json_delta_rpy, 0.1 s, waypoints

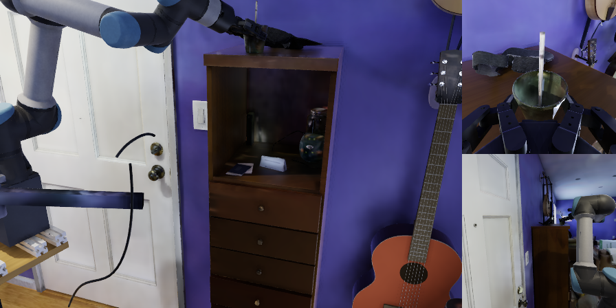R 669 427 443, 32 87 -39, 94 -34 0, 65. Camera 1214 -542 493, -51 79 -35, 84 54 0

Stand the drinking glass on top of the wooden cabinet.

{"arm": {"position": {"x": 0.1, "y": 0.0, "z": 0.0}, "rotation": {"roll": 0.0, "pitch": 0.1, "yaw": 0.0}, "grip": 0.29}}
